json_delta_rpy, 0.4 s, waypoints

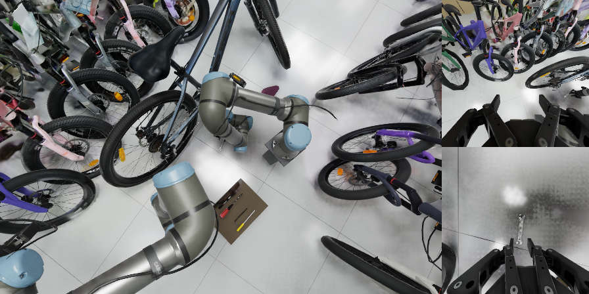R 303 -144 76, -12 16 -98, -81 -59 0, 34. L 310 628 870, 47 0 -88, -1 -100 0, 88. Camera 31 91 1579, 15 -12 -98, -63 -78 0

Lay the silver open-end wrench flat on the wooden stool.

{"right": {"position": {"x": -8.1, "y": 3.5, "z": -59.8}, "rotation": {"roll": 0.0, "pitch": 0.1, "yaw": -3.6}}, "left": {"position": {"x": 0.0, "y": -0.1, "z": -0.1}, "rotation": {"roll": 0.0, "pitch": -0.1, "yaw": 0.1}}}
